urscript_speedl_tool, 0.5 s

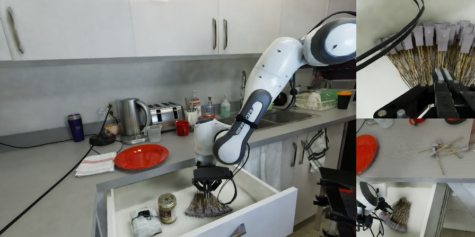R 90 511 634, 1 100 1, -100 1 2, 4. Camera 383, -2 24 97, 100 7 0

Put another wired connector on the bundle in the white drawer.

speedl(in_tool([0.000, 0.001, 0.000, 0.00, 0.00, 0.00]), a=5)
rq_move(255)
